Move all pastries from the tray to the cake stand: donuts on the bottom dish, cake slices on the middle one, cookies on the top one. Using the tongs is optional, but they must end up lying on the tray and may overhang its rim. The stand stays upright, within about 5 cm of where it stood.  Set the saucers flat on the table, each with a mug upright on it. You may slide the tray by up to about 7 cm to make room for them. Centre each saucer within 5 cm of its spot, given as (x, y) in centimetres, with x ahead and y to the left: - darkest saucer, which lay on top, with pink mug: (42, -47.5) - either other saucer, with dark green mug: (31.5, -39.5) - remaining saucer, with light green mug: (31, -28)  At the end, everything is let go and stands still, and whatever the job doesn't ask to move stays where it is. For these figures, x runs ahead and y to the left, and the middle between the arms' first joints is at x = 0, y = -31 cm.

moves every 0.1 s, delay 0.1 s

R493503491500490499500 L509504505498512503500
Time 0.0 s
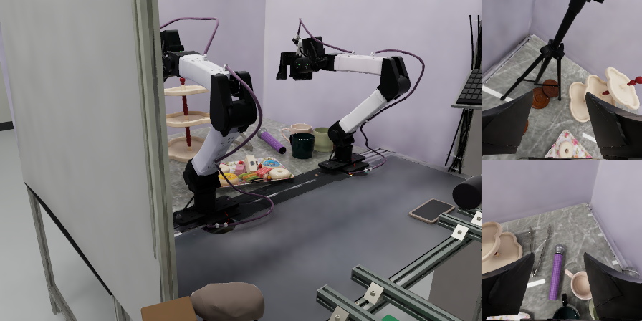C522 R545575670455518587589511544087 L422565568421524557544458579087

R485506482499479499500 L519509509497525505500
R481510472500467497500 L528514509495538510500
R480510464502459495500 L531513507496545514500
R480511459503455493500 L532510506497549518500
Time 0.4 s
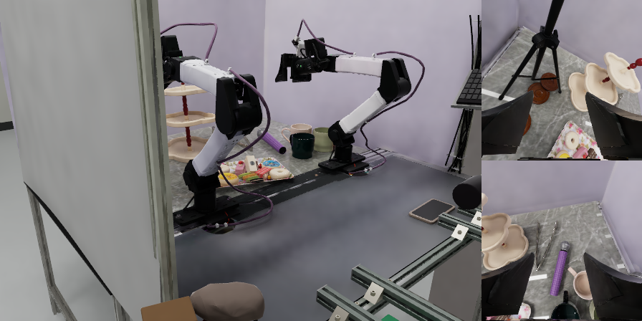C522 R543576667445520581583512554087 L425570569430527566554460574087

R479512456504453493500 L533509506497551521500
R480514456504453493500 L532510506497551523500
R482515456505453493500 L532511504497551524500
R483516457504454493500 L533515502497550523500
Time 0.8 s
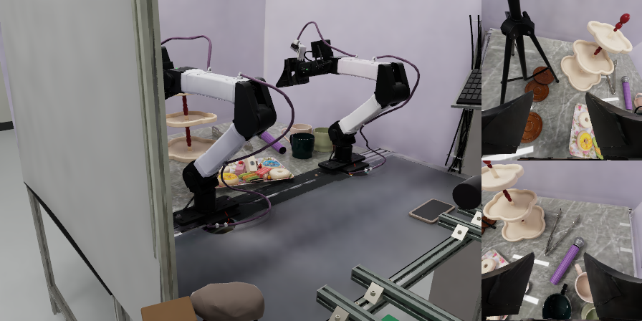C522 R540580657418523552555507583087 L431576567461524589585472545087

R485516457504454493500 L533520499496549521500
R486517459503456493500 L532527497494547517500
R488513462504459494500 L533527494494545515500
R489502467505464497500 L530514494497541514500
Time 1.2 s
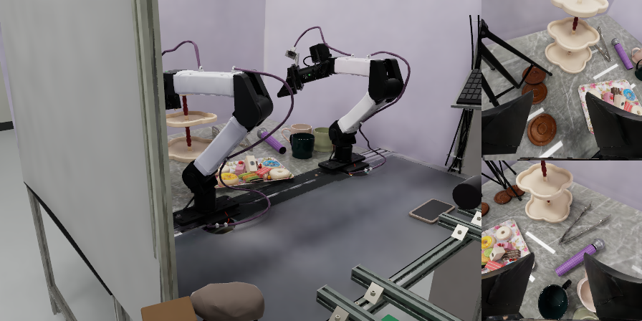C522 R537587647406530518520505598087 L436584567496527596599489507087

R491497472505469498500 L529506494500538513500
R493494477504475500500 L526501496502532510500
R494493479503480501500 L523499497503527508500
R496493483502485502500 L519497498504520504500
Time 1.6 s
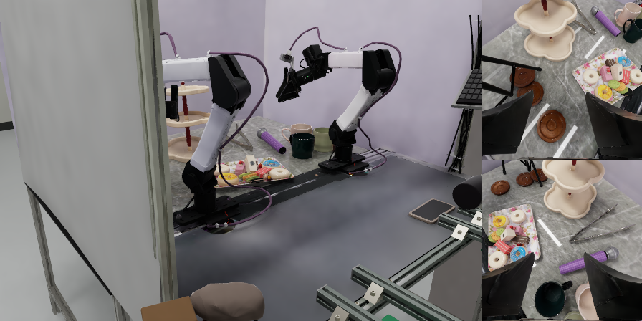C522 R534590643406535494495504600087 L439589566525535590597497475087

R497492486502490502500 L515494500504514502500
R497490490502493503500 L513491501505509500500
R497489492501494503500 L511489502505506499500
R497489493501495503500 L510488502505504498500
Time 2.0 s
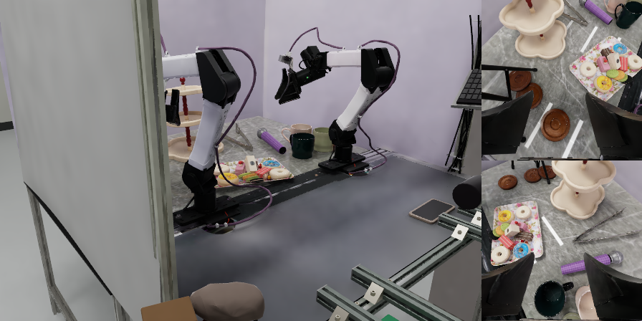C522 R534591640407535488489504599087 L440591566534537587593502463087

R497489493501495503500 L508487503505503497500
R498490494501496502500 L507487503505503497500
R498494496500497502500 L507487503505503497500
R500498498 L506489503504502497500
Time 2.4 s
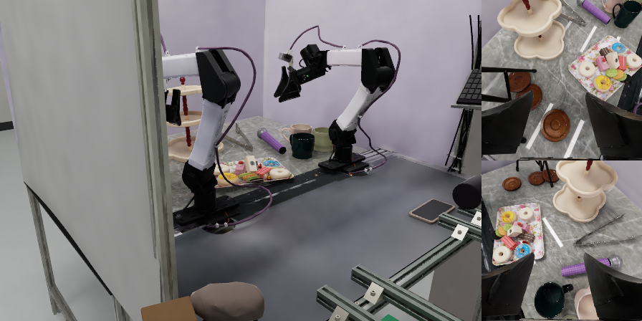C522 R534588639407533485485502599087 L441590566535536586592502462087

R500500499 L505493502503501497500
L504497501
R500502501
R500502502
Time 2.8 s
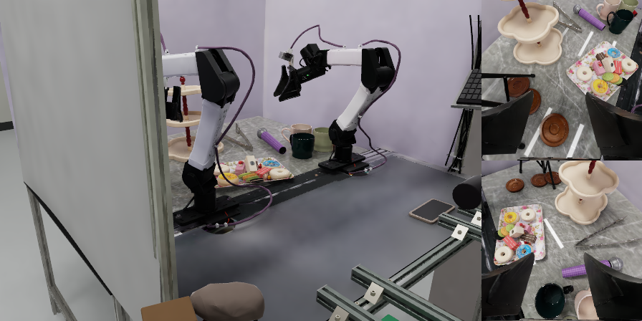C522 R533588638407532484484502599087 L442588566537532587592501460087

R500502501
hold
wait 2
R498507499495508492500
R496514497489515484500
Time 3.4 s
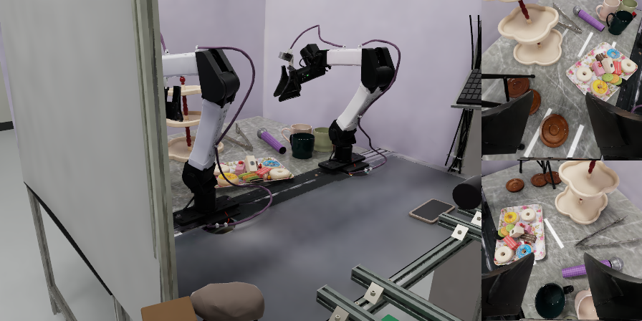C522 R533588638407532484484502599087 L442588567537532587592501460087

R490520490483521476493
R488522487480526471493
R487522483478527468489
R487523483477528466494
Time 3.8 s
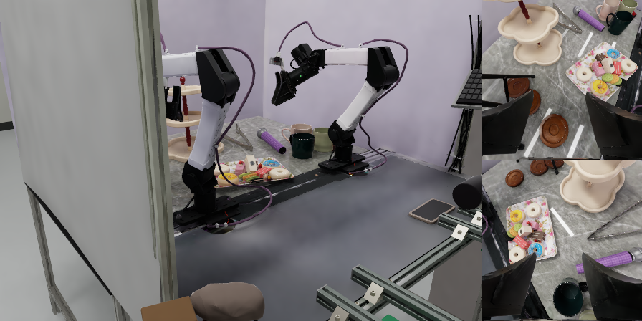C522 R530592632412546485492517598081 L442588566537532587592501460087

R488525482476528464491
R489525480477528464494
R490525478478528463491 L499502500
R490524477479527463494 L499502500
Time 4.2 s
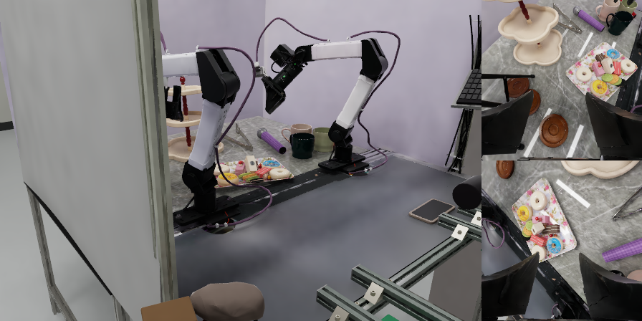C522 R523599622432571484520539590070 L442588566537532587592501460087

R491523478480527463491
R491523479481526463494
R492522478482525463491
R492521476482524463494
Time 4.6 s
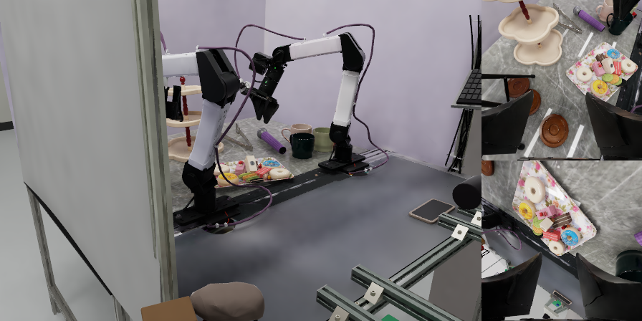C522 R517606614457587477551545574060 L442588566537532587592501460087

R492520474481523463491
R492519472481523463494
R492518470480522464491
R492516468479520465494
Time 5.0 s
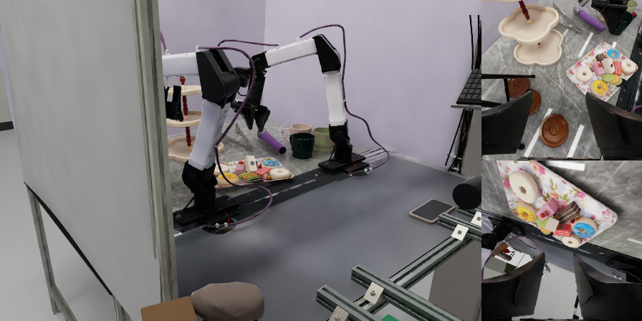C522 R511613608479592468574537556050 L442588567537532587592501460087

R495513470480518468493
R497509472482515471500
R500504478486512476500
R502499481489510480500
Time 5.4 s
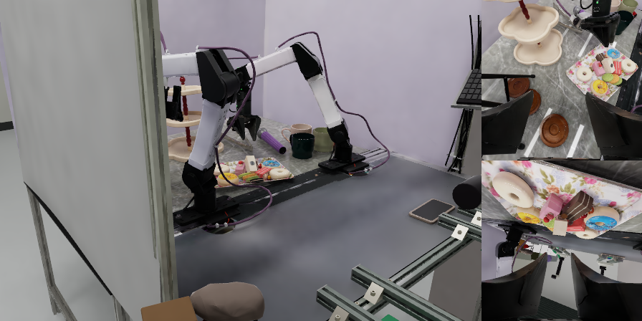C522 R506621600499587451591521536042 L442588566537532587592501460087

R505496487493507486500
R507494492495505490500
R507494495497503492500
R507495496498502493500
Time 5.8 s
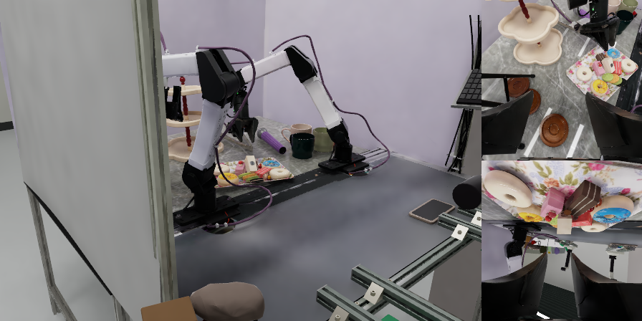C522 R504621596504584445595514529042 L442588566537532587592501460087

R507496497499501494500
R507497497499501494500
R506498498499500495500
R505499498500500496500
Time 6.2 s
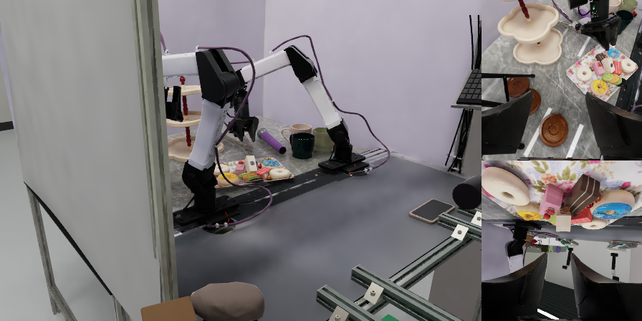C522 R505620596506583444595512528042 L442588566537532587592501460087

R503500499
R502500499
hold
hold
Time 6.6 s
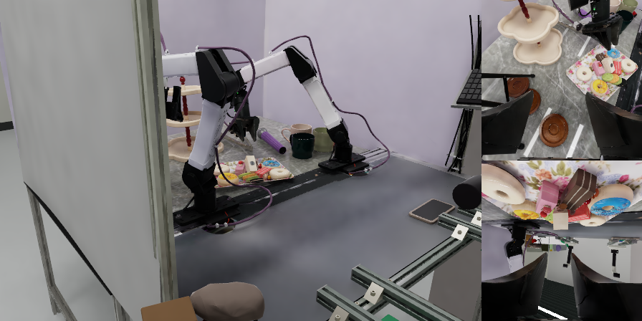C522 R506620595508582444596509528042 L442588566537532587592501460087

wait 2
R498513496501500502500
R497526491501499503500
R499534488
R501537486500499501500
R499533490
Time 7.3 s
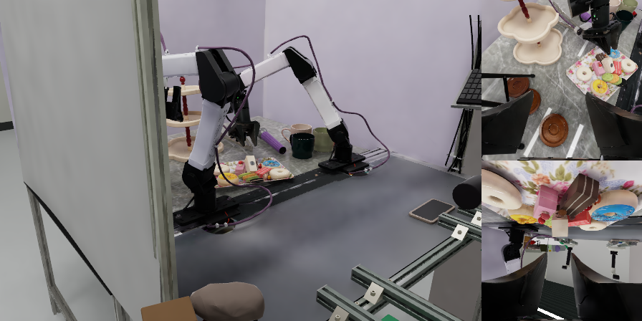C522 R507625593509582444595509529042 L442588566537532587592501460087

R498529492
R498525494
R498522494
R498516495
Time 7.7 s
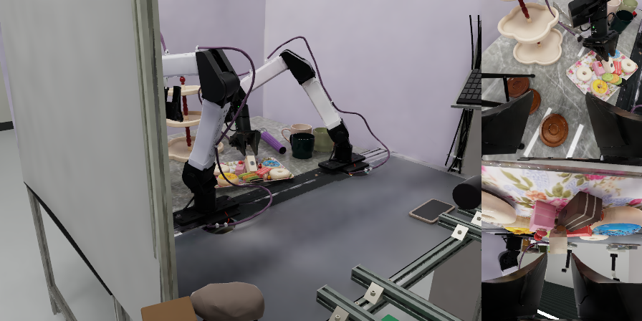C522 R507632590510583445595508529042 L442588566537532587592501460087

R499512497
R500509498
R500507498
R501506498499501501494
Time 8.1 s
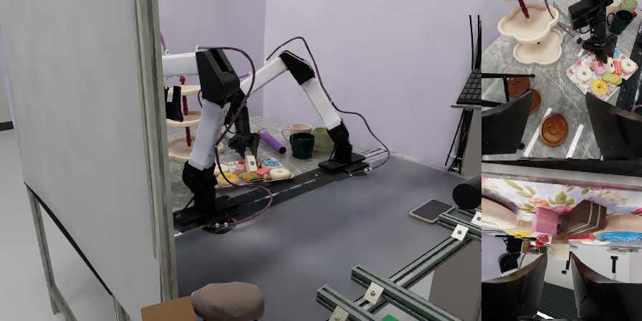C522 R507634590509583445595509529042 L442588566537532587592501460087

R501506498499501500494
R501505499499501500488
R499502499499500501488
R499501499499500501488
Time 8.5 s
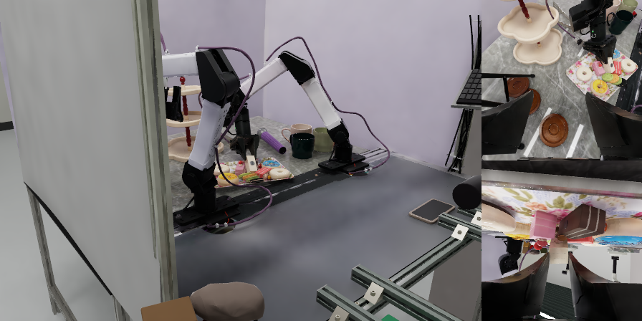C522 R507635589508583445595509528032 L442588566537532587592501460087

R500501500499500500488
R501500500500500500488
R501500500500500500488
R501500500500500500488
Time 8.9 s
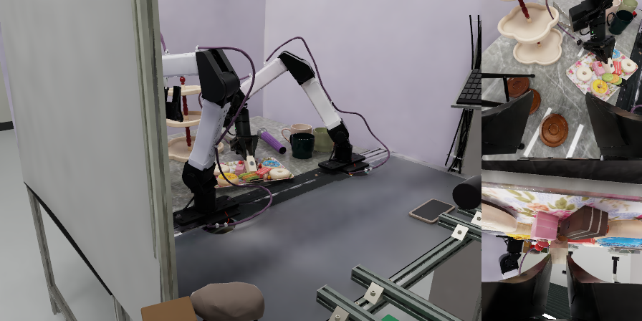C522 R507636589508583444595510528025 L442588566537532587592501460087

R501500500500500500494
R501499501500500500494
R502489501500500499494
R502479500500500499504
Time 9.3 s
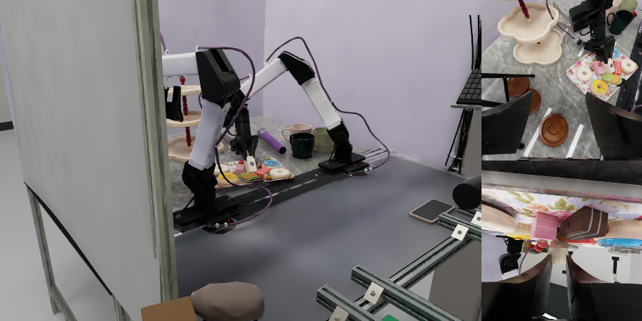C522 R507636589508582444595510528024 L442588566537532587592501460087

R502467501
R500456501
R498453501
R498455501501500503500
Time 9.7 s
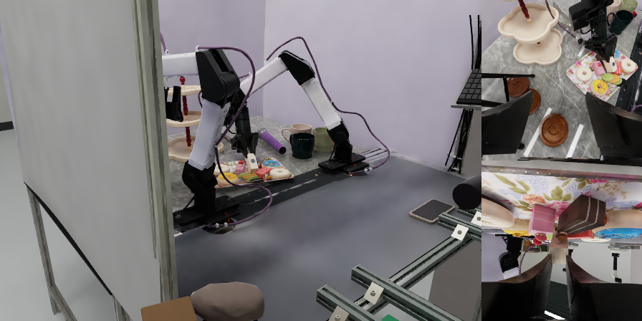C522 R507632589510582444596507528024 L442588566537532587592501460087

R501464501501500503500
R501473501
R500479501
R499481501501500503500
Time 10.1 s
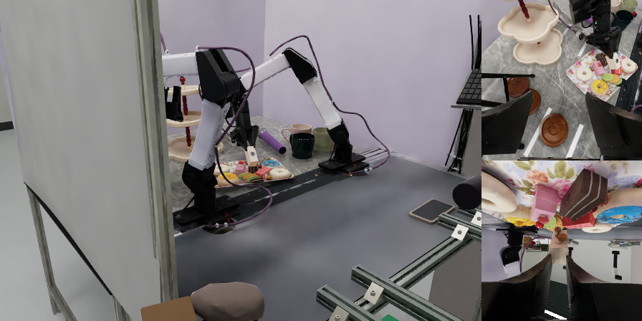C522 R507627589510582444596507528025 L442588566537532587592501460087

R498482501501500503500
R498482501501500504500
R497483501501500504500
R498487501501500503500
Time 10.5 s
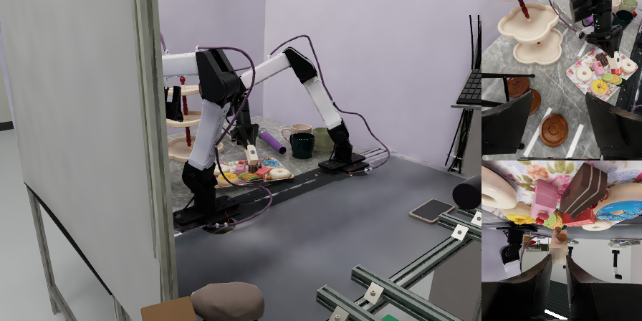C522 R507625589509582444596508528025 L442588566537532587592501460087

R499494501
hold
R501504501
R501505501
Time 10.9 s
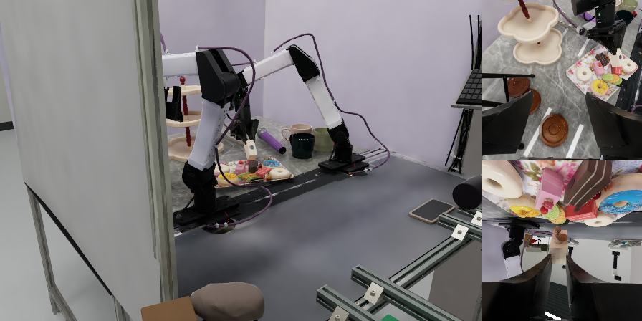C522 R507621589507583444595511528025 L442588566537532587592501460087

R501505501
R501505501
R501505500
R501504501
R501504501
R501504500
R501504500
R502496504509500502500
R503487509519500504500
R503470512531501509500
R502451514539500515500
R502436515544501519500
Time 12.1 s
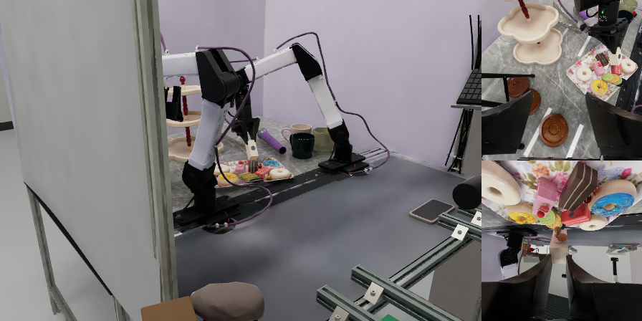C522 R508621591508588454595507529025 L442588566537532587592501460087

R502430518545502520500
R502433521546504519500
R502437523546505517500
R495443526546505518500
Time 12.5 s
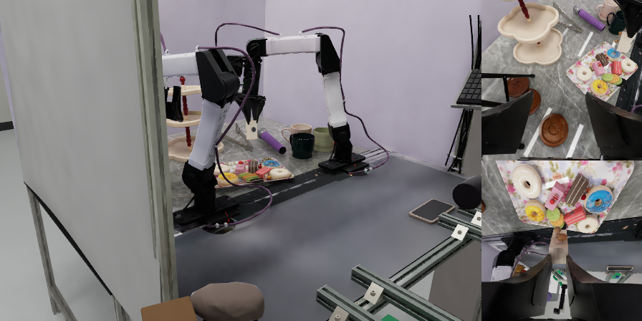C522 R508602591489599490592514537025 L442588566537532587592501460087

R488446528547506519500
R476456531547506520500
R464463532547506521500
R443479533546507522500
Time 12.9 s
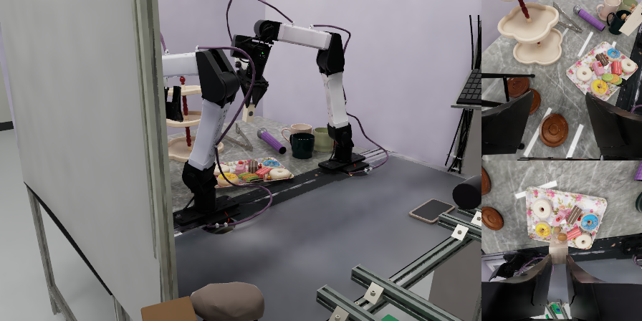C522 R506586594471590533589513543025 L442588566537532587592501460087

R425489532546507524500
R410493530546506527500
R400491528545504530500
R401487525544502530500
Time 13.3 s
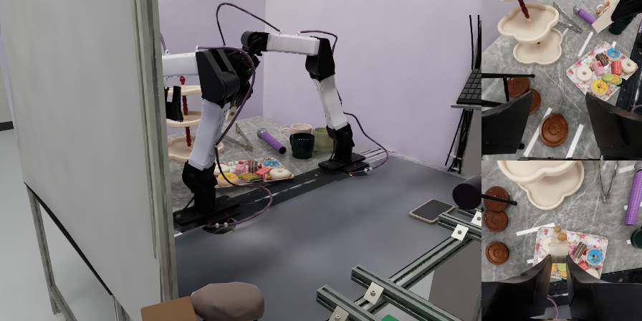C522 R492588600463570561589508544025 L442588566537532587592501460087

R406485523542502529500
R423484521537503525500
R436485519532504521500
R450483518527506518500
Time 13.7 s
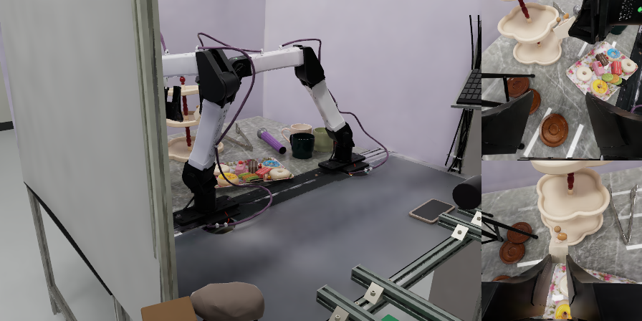C522 R466593604449537578585507552025 L442588566537532587592501460087

R460483519524507516500
R470486519520508514500
R478491517517508511500
R484495514513508509500
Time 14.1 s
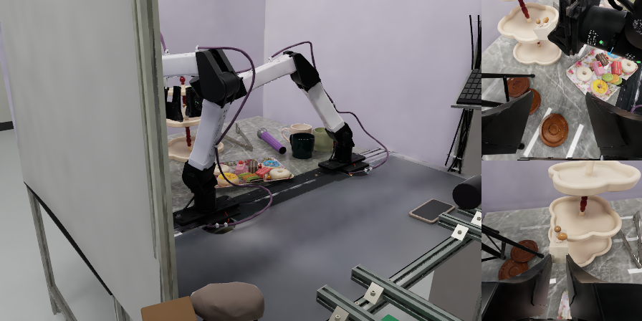C522 R453595607446512583584503554025 L442588566537532587592501460087

R489498512510507506500
R495494510506506506500
R500491508503505505500
R502490507501505505500
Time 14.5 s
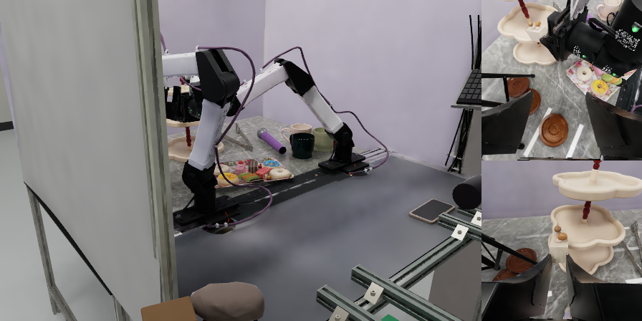C522 R448597609447503585585500553025 L442588566537532587592501460087

R502493506500505504500
R502494506500504504500
R502494505500504504500
R501495505500503504500
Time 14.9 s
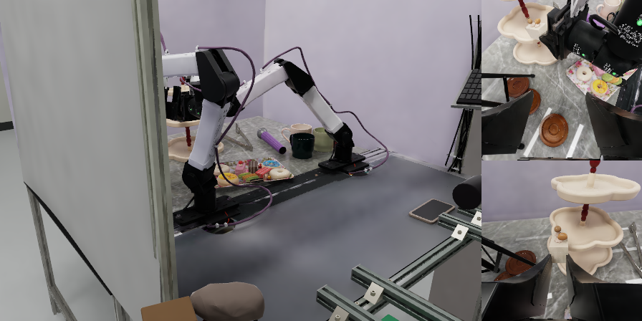C522 R449596610448501586586500552025 L442588566537532587592501460087

R501497503500502503500
hold
hold
R499503499
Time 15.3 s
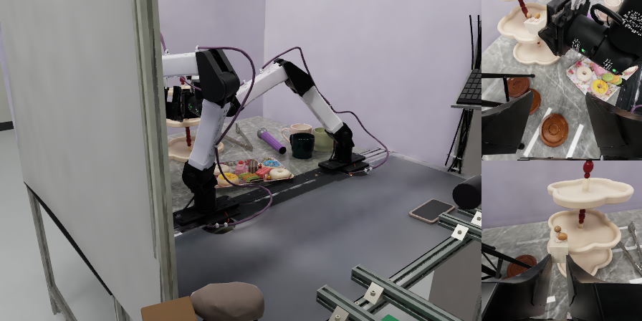C522 R449594611451499587587504549025 L442588566537532587592501460087

R499504499
R500503499
R500502499
hold
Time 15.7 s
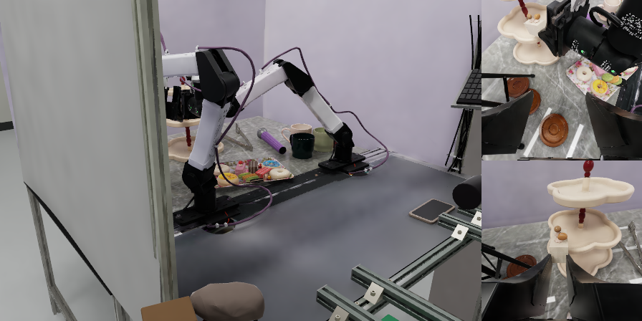C522 R449594611451499587587504549025 L442588566537532587592501460087

hold
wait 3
R494501509
R488503520
R482504530
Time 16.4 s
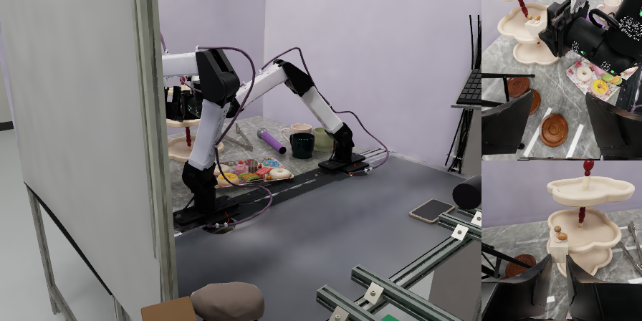C522 R449595612451500587587503549025 L442588566537532587592501460087

R477506537
R474502537
R473498534
R474496530500497502500
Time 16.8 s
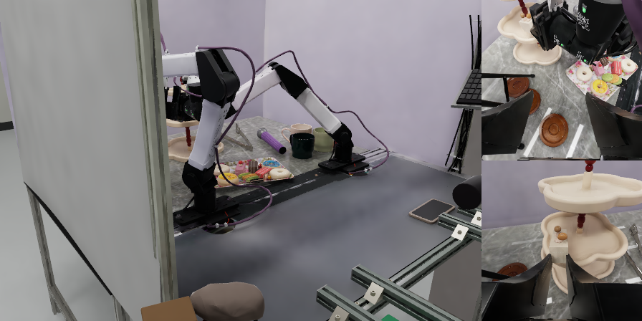C522 R444600624453501588588501547025 L442588566537532587592501460087

R475497528500497502500
R479500522
R483503516
R487505509
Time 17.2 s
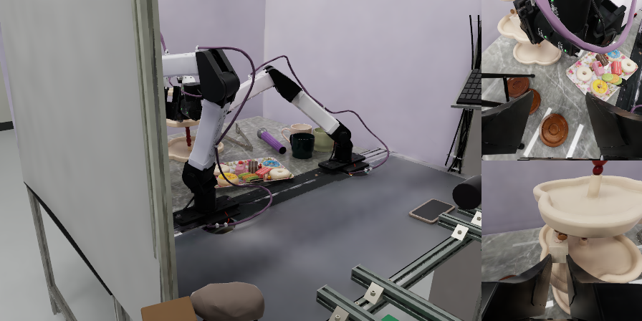C522 R439602633453500588588502547025 L442588566537532587592501460087

R489504505
R490502504
R490499505500498503500
R491494505500499504500
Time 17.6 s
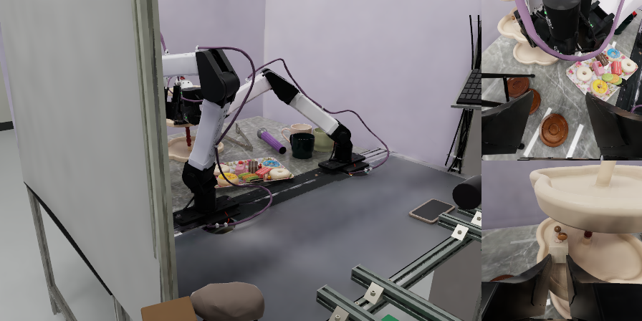C522 R437606635452502587587499548025 L442588566537532587592501460087

R492491504500499504500
R493490502500499504500
R494490501500499504500
R494490501500499504515
